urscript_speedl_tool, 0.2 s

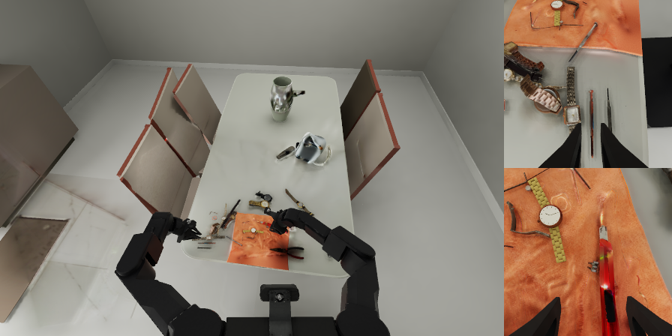R 71 1151 574, -44 88 20, 42 0 91, 53. L -295 1118 509, 73 68 -2, -3 1 -100, 16. Camera 1200, -3 77 64, 100 3 0

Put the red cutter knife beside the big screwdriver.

speedl(in_tool([-0.002, 0.009, 0.010, 0.00, 0.00, 0.00]), a=5) # right
rq_move(117) # right
speedl(in_tool([0.000, 0.000, 0.000, 0.00, 0.00, 0.00]), a=5) # left
rq_move(212) # left
